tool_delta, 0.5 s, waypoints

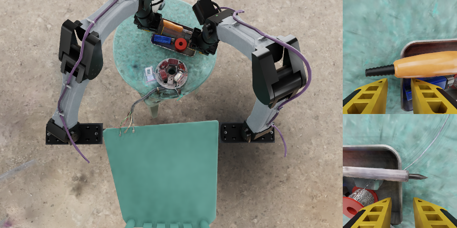R 117 837 320, -18 98 5, 92 19 -33, 26. L -53 837 395, 20 98 -2, 92 -20 -32, 29. Camera 854, 2 100 7, 100 -2 0

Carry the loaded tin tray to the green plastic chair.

R500497495500500500474 L501503495499500499471
